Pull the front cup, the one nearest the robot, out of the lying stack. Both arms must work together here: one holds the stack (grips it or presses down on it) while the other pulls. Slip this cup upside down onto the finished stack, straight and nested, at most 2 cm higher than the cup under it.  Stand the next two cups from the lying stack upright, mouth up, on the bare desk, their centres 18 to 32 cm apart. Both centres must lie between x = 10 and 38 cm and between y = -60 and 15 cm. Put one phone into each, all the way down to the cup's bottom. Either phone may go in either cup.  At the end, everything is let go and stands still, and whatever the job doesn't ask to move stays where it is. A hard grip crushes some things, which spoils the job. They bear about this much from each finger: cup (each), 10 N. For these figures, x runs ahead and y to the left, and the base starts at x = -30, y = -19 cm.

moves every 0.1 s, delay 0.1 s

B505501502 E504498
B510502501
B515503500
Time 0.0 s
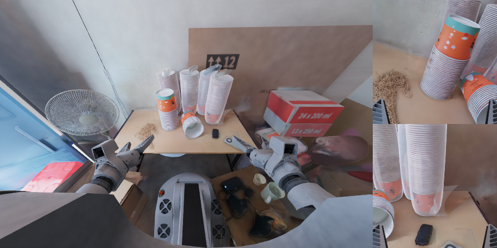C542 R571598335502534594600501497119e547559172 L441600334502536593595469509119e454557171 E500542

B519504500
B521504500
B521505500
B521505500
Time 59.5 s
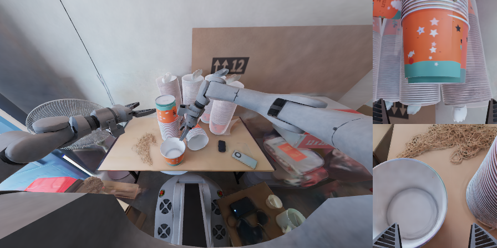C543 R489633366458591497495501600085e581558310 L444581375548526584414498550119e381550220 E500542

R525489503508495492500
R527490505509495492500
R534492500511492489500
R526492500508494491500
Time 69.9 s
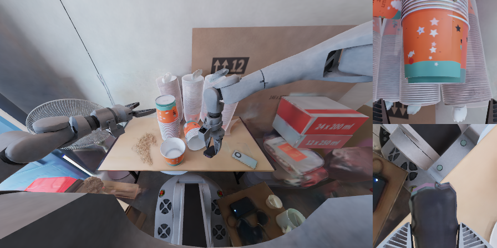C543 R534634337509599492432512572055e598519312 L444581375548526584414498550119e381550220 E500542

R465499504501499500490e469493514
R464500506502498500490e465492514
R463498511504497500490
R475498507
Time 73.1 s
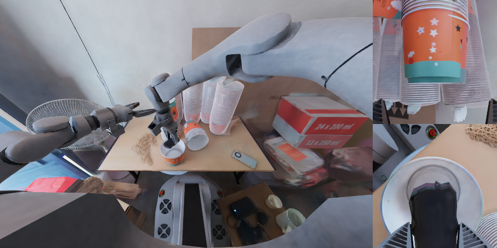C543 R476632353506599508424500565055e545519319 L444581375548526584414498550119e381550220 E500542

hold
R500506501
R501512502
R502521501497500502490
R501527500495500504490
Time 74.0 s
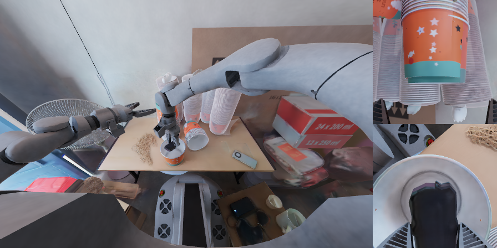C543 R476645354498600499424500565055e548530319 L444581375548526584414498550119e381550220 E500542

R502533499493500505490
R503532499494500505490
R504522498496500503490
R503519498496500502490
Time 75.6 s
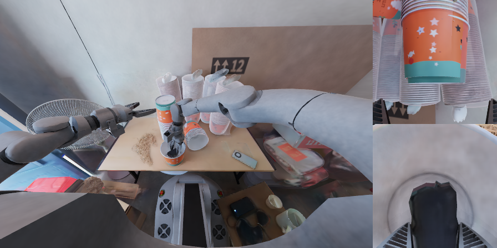C543 R476666355486598485425500566055e545553312 L444581375548526584414498550119e381550220 E500542

R500503498499499500522e496505496
R499503497500500500516
R499503497
hold
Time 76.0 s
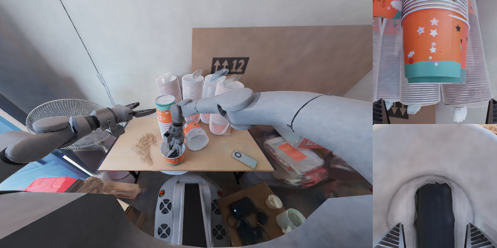C543 R476667354486598484424500565075e544554312 L444581375548526584414498550119e381550220 E500542

hold
R500501498
R500501498
hold
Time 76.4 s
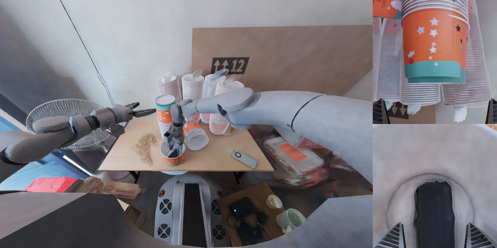C543 R476667354486598484424500566075e545554312 L444581375548526584414498550119e381550220 E500542

hold
hold
R501492502
R502483503
R504472506
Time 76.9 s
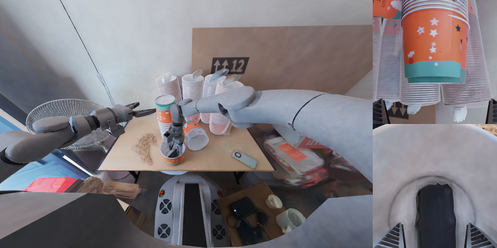C543 R476666354486598484424500565075e546552313 L444581375548526584414498550119e381550220 E500542

R504464508
R503455508
R503450507
R504449508501500502500
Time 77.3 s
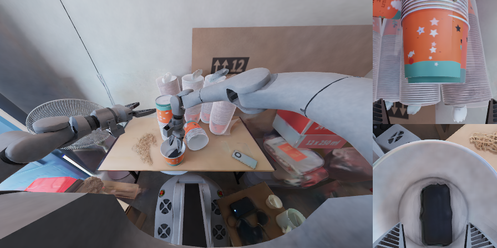C543 R478652355486598484424500565075e552541318 L444581375548526584414498550119e381550220 E500542

R505451508501500503500
R509461508501500507460
R511470507501500511460
R514481506501500515460
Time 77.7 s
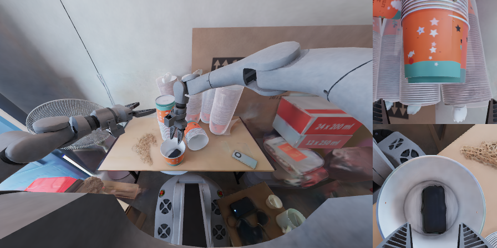C543 R480636357480597484424495565044e563530321 L444581375548526584414498550119e381550220 E500542

R515488506501499518485
R518494506502499520493
R520498505502500520500
R521500502501500519500
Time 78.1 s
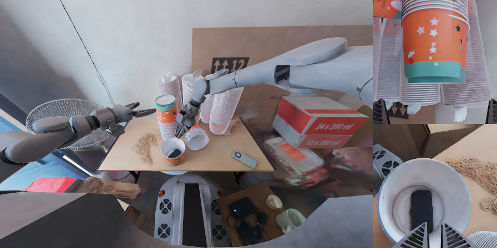C543 R484630359455589487428473564015e583530318 L444581375548526584414498550119e381550220 E500542

R521500502501499519500
R521501502500499520500
R520501503500499520500
R520502502501499519500
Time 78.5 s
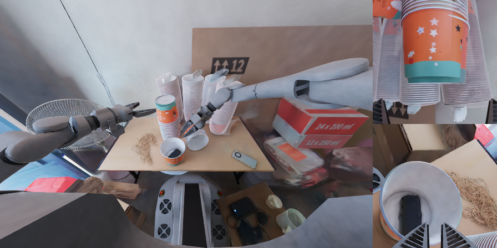C543 R491629361433573488438453562015e596539311 L444581375548526584414498550119e381550220 E500542

R520502500501500519500e502543483
R521504499502501518500e498543482
R523509496502502516500
R523510495503505513500
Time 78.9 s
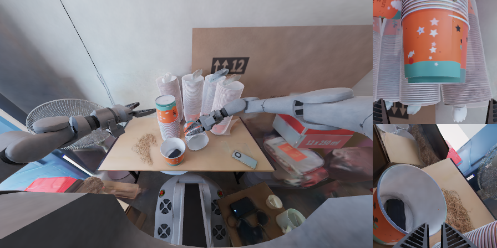C543 R498626363415553491453435560015e599553304 L444581375548526584414498550119e381550220 E500542

R522509495505508511500
R526509495507512509500
R529509496507515507500
R531510496508517505500
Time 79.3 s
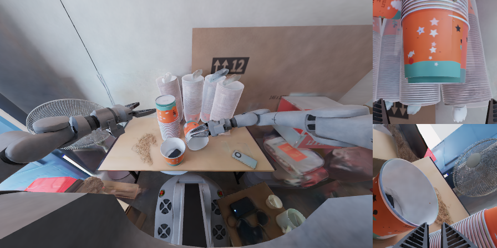C543 R506628363408539507472424558015e606560293 L444581375548526584414498550119e381550220 E500542

R531510497508517505500e536505448
R531511496508517505500e527506450
R531516492507517505500
R530515492508517505500
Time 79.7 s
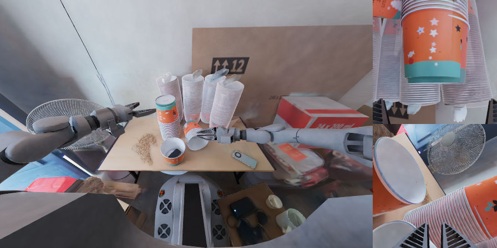C543 R516629364410528533492415552015e619561275 L444581375548526584414498550119e381550220 E500542

R527512494508515504500
R518510494504509502500
R514507496504507502500
R513505498505508502500
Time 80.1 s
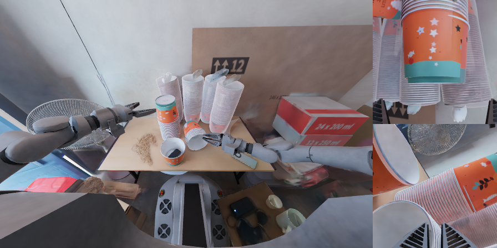C543 R525632363416519551507410544015e624561264 L444581375548526584414498550119e381550220 E500542

R512507496504507502500
R509506495503505502500
R505505496502503501500
R504505496501503500500
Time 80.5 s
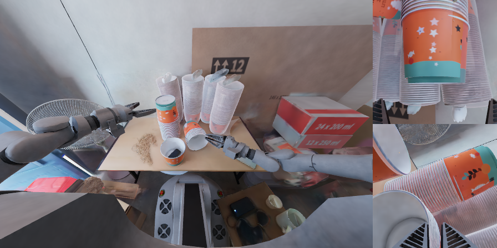C543 R530632363421513560514408538015e624562260 L444581375548526584414498550119e381550220 E500542

R504504496501503500500
R505504496502503500500
R505505497502503501500
R504505496502503501500
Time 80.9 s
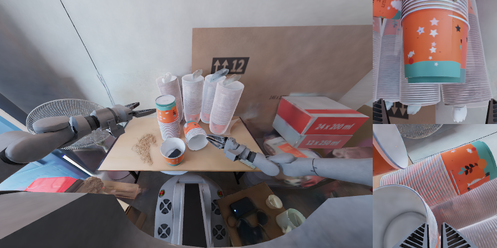C543 R532632364424511564516408535015e624563258 L444581375548526584414498550119e381550220 E500542

R503505496
R500505495
R498503496
R498503496
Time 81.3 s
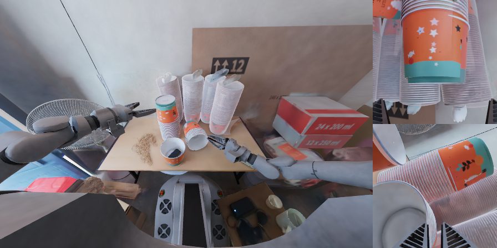C543 R533633363426508566519407533015e624563257 L444581375548526584414498550119e381550220 E500542

R498503497
R499503497
R499502498
R499501498
hold
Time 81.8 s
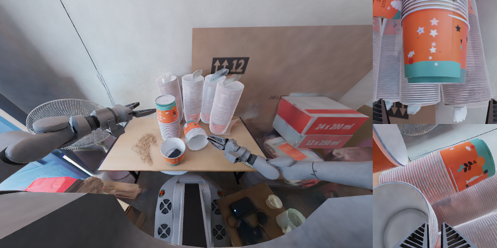C543 R533634363425509566518407533015e624564257 L444581375548526584414498550119e381550220 E500542

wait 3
R494501504
R489501508
R483501512
R483499516
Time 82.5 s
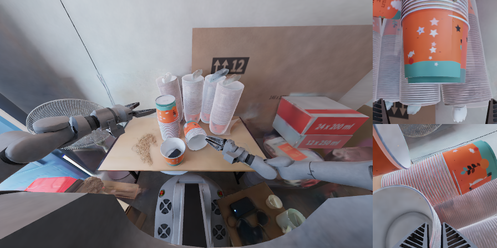C543 R530635363425509565517407533015e623565258 L444581375548526584414498550119e381550220 E500542

R488497515501500501500
R491497514
R492497513
R492496513
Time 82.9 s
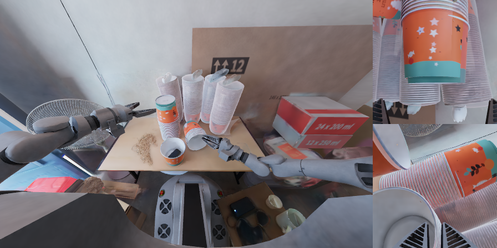C543 R525636366424509565517407533015e621568261 L444581375548526584414498550119e381550220 E500542

R496496511
R498496511
R499496511
R499496512
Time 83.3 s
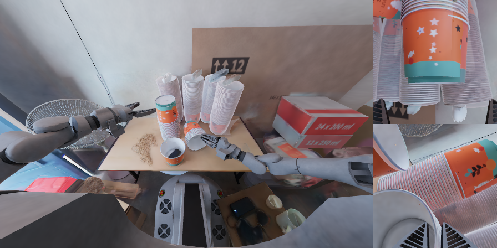C543 R522636368424509564517407533015e619569263 L444581375548526584414498550119e381550220 E500542

R500496511
R500496511
R499496511
R499496509
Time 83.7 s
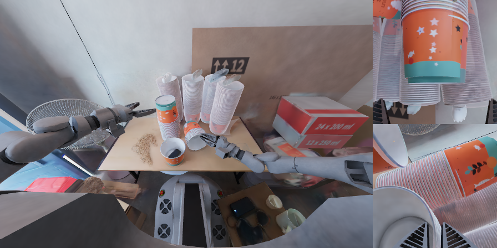C543 R522636371424509565517407533015e619570264 L444581375548526584414498550119e381550220 E500542

R500496507
R501495506
R501495506500500500490
R501495506500500500490
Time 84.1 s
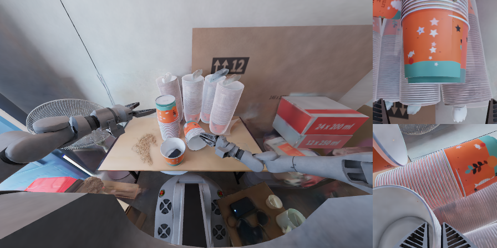C543 R521636371424509565517407533012e618570264 L444581375548526584414498550119e381550220 E500542

R502497505
R502500502
R502500502
hold
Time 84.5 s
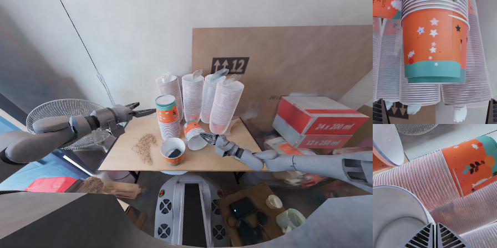C543 R521635372424509565517407533002e618570265 L444581375548526584414498550119e381550220 E500542

hold
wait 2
R502500495
R503499490
R502499486
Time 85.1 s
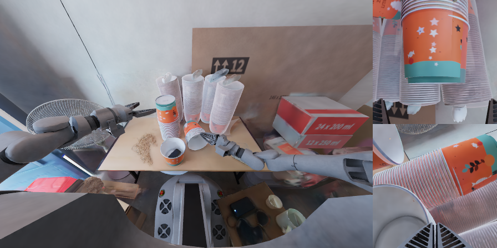C543 R522635372424509565517407533002e619569264 L444581375548526584414498550119e381550220 E500542

R502500485
R500501488
R499501493
R498501495
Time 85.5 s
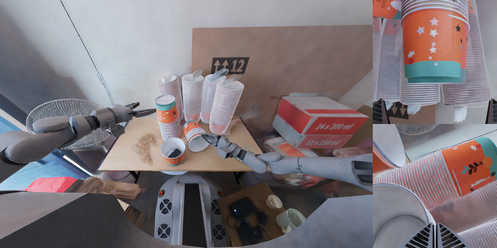C543 R524634369425509565517407533002e620568262 L444581375548526584414498550119e381550220 E500542

R498501495501499501518
R498501494501499501518
R496504494500499500511
R496504496
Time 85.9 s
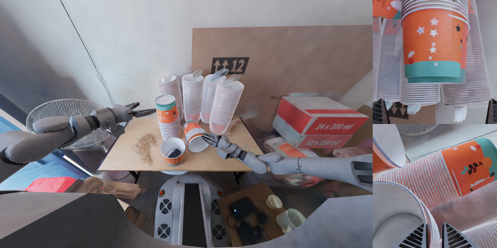C543 R524635369425508565517407532018e620568262 L444581375548526584414498550119e381550220 E500542

R496503500
R496503502
R497503502
R497501503
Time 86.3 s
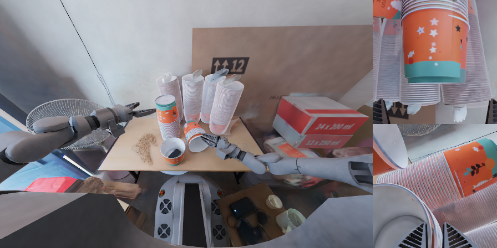C543 R523636369424509565517407533018e619569263 L444581375548526584414498550119e381550220 E500542

R497500505
R498499505
R499497504500500501496
R499496503
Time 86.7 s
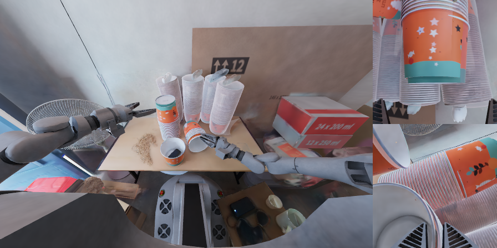C543 R522637369424509565517407533018e619569263 L444581375548526584414498550119e381550220 E500542

R500496503
R500496503
R500496503501500501491
R500496503501500500491
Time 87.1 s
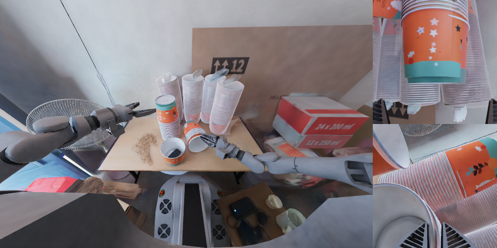C543 R522637370424509564517407533011e619569263 L444581375548526584414498550119e381550220 E500542

R500497502
hold
R502499501
R501500501
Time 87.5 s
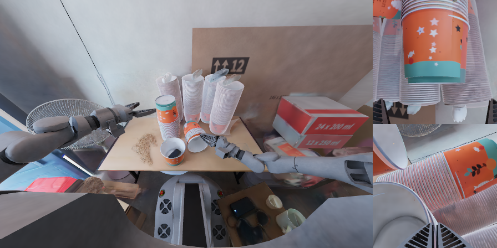C543 R521636370424509564517407533003e619569263 L444581375548526584414498550119e381550220 E500542

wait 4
R500499499
R501499497
R501499496
R501500495
R500501495
R500502495
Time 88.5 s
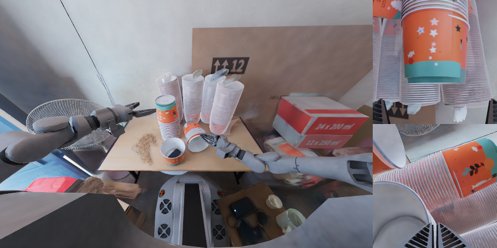C543 R522635370424508565517407532003e619569263 L444581375548526584414498550119e381550220 E500542

R499503495
R499503495
R499503495499500500517
R499503495499500500517
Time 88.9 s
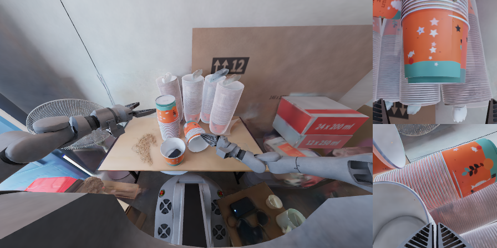C543 R522635370424508565517407532006e619569263 L444581375548526584414498550119e381550220 E500542

R499504496499500500510
R499505497
R498504500
R497503502
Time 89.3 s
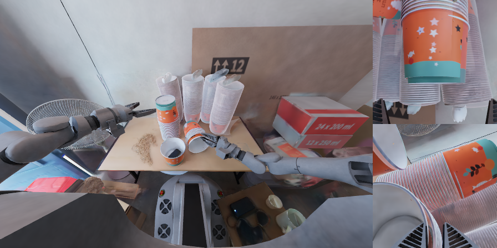C543 R522635369424509565517407533019e619569263 L444581375548526584414498550119e381550220 E500542

R496502503
R496501504
R497499504
R498498504500500501496
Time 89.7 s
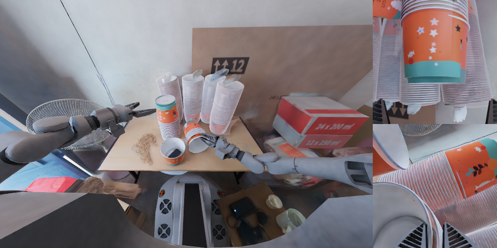C543 R521637369424509565517407533019e619570263 L444581375548526584414498550119e381550220 E500542

R499497503
R500496502
R500496502
R500496502500500500490
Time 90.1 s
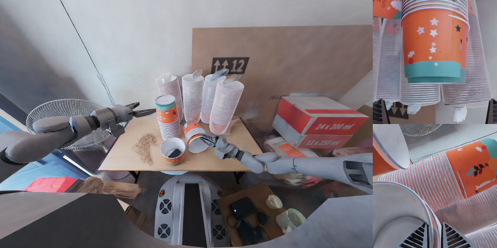C543 R521637370424509564517407533015e618570263 L444581375548526584414498550119e381550220 E500542

R500495503500500500490
R500496503
R500498502
hold
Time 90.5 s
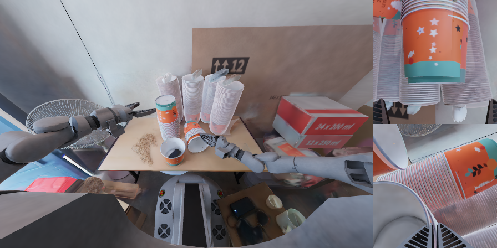C543 R521636370424509564517407533004e619569263 L444581375548526584414498550119e381550220 E500542

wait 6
R502499494
R504499488
R505500484
R504502483
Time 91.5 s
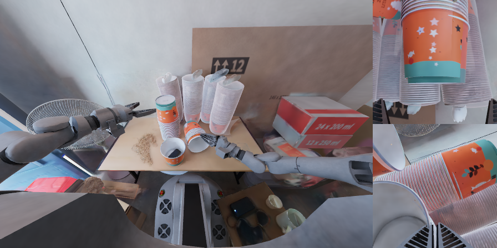C543 R522634369424508565518407533004e620568262 L444581375548526584414498550119e381550220 E500542

R503503483
R502504486
R501504488
R501504488
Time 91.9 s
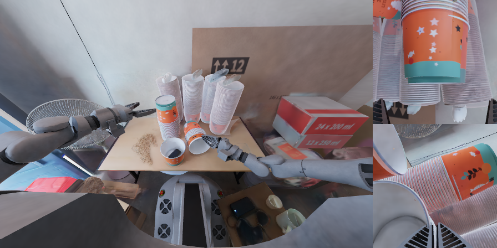C543 R523634365425508565518407533004e622566260 L444581375548526584414498550119e381550220 E500542

R501504488
R501504488
R500503489
R500503490
